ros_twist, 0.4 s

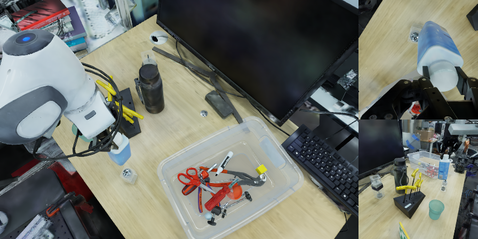R 435 74 261, 8 -13 -99, 72 69 -4, 39. Camera 424 -219 854, 28 35 -89, 78 -62 0

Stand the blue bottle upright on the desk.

twist: {linear: {x: -0.135, y: 0.125, z: -0.147}, angular: {x: -0.10, y: -0.08, z: -0.71}}
gripper: {position: 0.000}
